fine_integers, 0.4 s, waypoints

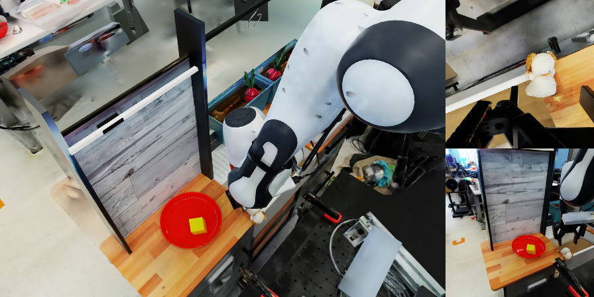R 473 -44 80, -15 -7 -99, 36 93 -12, 68. Camera 219 348 916, 43 -44 -79, -72 -70 0
47293,-4363,7969,-5638,-29519,1452,6831

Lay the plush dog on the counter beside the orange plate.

46777,-4975,3292,-5650,-29538,1482,6805
